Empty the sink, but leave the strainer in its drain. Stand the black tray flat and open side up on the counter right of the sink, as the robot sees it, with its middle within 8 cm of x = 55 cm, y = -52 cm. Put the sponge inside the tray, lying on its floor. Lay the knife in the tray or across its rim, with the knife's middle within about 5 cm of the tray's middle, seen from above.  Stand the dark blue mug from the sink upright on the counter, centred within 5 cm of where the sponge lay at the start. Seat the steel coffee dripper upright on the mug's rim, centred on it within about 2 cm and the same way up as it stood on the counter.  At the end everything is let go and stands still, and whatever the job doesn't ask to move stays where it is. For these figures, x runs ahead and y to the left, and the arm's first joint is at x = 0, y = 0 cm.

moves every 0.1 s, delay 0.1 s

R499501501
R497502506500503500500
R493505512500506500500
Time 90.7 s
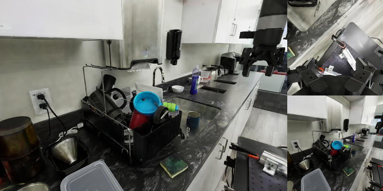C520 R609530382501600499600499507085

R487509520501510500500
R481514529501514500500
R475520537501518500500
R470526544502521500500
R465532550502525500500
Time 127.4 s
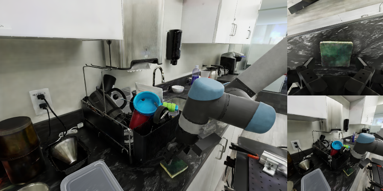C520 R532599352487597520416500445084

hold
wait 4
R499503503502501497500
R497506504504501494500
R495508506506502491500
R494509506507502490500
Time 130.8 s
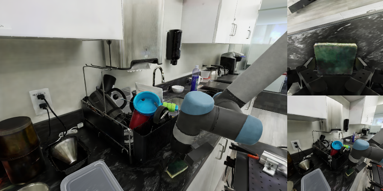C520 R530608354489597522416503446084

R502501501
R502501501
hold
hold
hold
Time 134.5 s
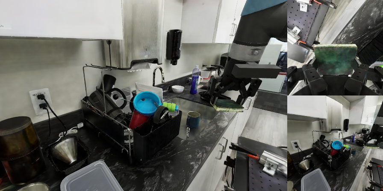C520 R572549360503597523401500511069

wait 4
R498500507
R492500526500504500490
R486500557500510500490
R481501595500517500490
R482505637500524500490
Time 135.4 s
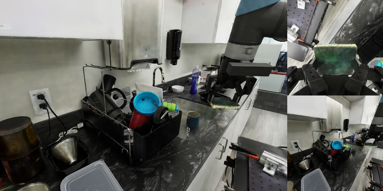C520 R570548366504597523401500515069

R487505618500521500490
R498512649500525500490
R503511613500519500490
R519519647500524500490
R519517614500519500490
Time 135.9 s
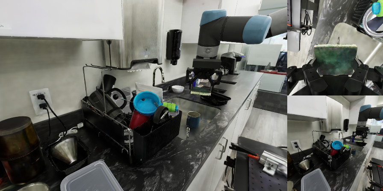C520 R567550405509597522407500537069

R540528652500525500490
R535523618500519500490
R562536653500525500490
R553530617500519500490
R584544646500525500490
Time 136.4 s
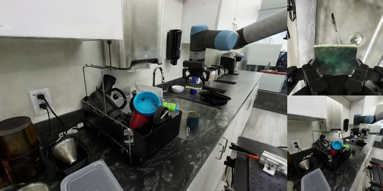C520 R576557445514597520418500557069

R569535611500519500490
R554527581500514500490
R580539599500518500490
R564531575500514500490
R600547599500520499490
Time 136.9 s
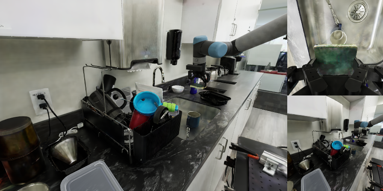C520 R596567478517597517431500572069

R581538576500516499490
R607549587500519500490
R583538564500514500490
R598545567500516500490
R598545560499515500490
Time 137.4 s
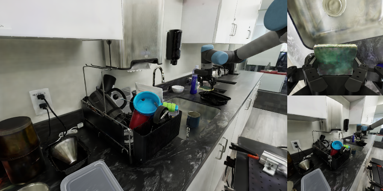C520 R623579503520597514445500584069

R586540549499513500490
R563529534499510500490
R539519520500506500490
R521511510500503500490
R510507504
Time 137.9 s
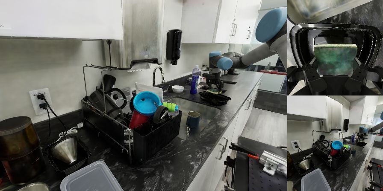C520 R646589517522597511456500590069

R505504502
R502503500
R501502500
hold
hold
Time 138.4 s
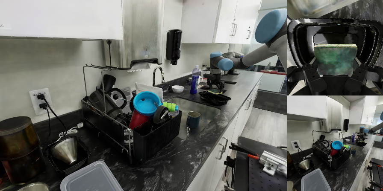C520 R647590517522597511456500590069

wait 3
R499506500
R499512500500501500490
R498518500
R498520499
R498521499
R498521499
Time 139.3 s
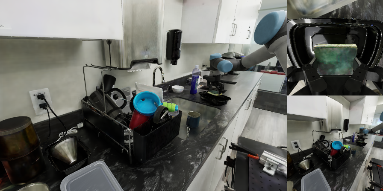C520 R648593518522597511457500590069

R498520498
R498519498
R498517498
R498516498
R498515498
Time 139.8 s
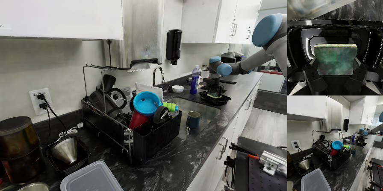C520 R648598518522597511457500590069

R498512498
R498511498
R498510499
R498510499
R498509499
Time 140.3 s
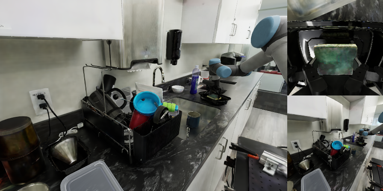C520 R648602518522597511457500590069

R498509498
R498508498
R498507498
R498507498
R498507498
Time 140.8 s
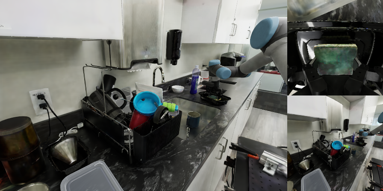C520 R648604518522597511457500590069

R498506498
R498506498
R498506498
R498506498
R498506498
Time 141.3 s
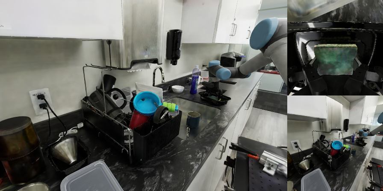C520 R648605518522597511457500590069

R498506498
R498506499
R498506499
R498506499
R498504499
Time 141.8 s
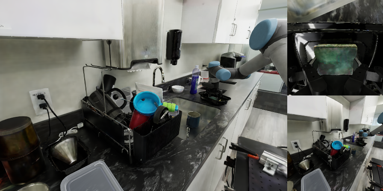C520 R648607518522597511457500590069

R498503499
R498502499
R498501499
R498501499
R499501499
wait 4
R500500500500501500516
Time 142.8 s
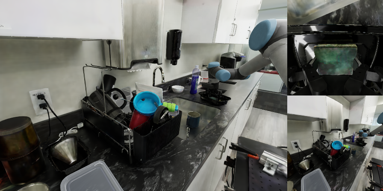C520 R647607517522597510457500590069

R500499500500501500516
R500499500500501500516
R500499500500501500516
R497489499500500500510
R495478498
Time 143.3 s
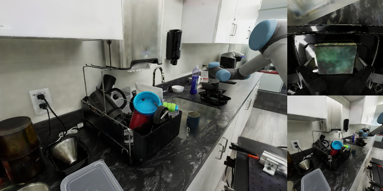C520 R647608517522597510458500591085

R491461497
R488445496
R486428493501500500460
R485416491501500500460
R488431492501500500460
